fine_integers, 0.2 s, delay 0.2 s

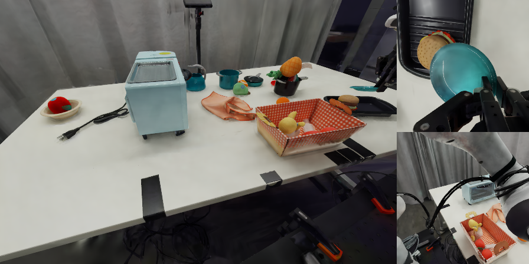R 370 -383 151, 8 -7 -99, -90 42 -10, 13. Camera 141 390 382, 73 -31 -61, -41 -91 -2
37031,-38307,15069,-16749,26203,-1525,1253

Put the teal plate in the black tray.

37510,-44826,13214,-12839,27942,-2971,38
